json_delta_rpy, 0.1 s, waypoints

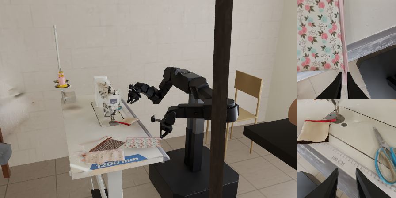R 480 -214 71, 69 45 -58, 55 -84 0, 30. L 457 346 43, 33 -13 -93, -39 -92 -1, 9. Base. Camera 1058 1638 805, -35 -87 -34, -93 37 0

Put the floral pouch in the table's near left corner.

{"right": {"rotation": {"roll": 0.0, "pitch": 0.3, "yaw": 0.0}}, "left": {"position": {"x": -7.4, "y": 2.8, "z": -3.3}, "rotation": {"roll": -0.2, "pitch": 0.0, "yaw": -1.0}, "grip": 0.00}}
